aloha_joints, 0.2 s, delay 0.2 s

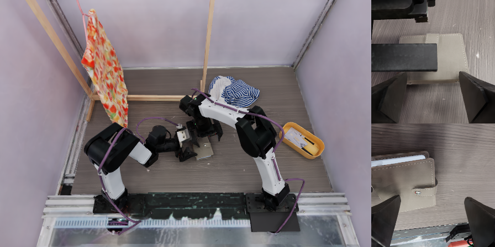R joints 43 124 97 -69 10 31, 265 -66 49, 3 -19 -98, 23 -95 20, 87. L joints -37 104 24 58 38 14, 240 3 47, 22 -93 -29, -97 -23 1, 71. Camera -169 20 968, 50 1 -87, -1 -100 -2
[-0.642, 1.810, 0.426, 1.010, 0.660, 0.237, 0.81, 0.756, 2.169, 1.686, -1.198, 0.170, 0.538, 0.99]

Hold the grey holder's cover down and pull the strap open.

[-0.649, 1.806, 0.444, 1.013, 0.654, 0.229, 0.81, 0.764, 2.151, 1.682, -1.210, 0.191, 0.541, 1.00]
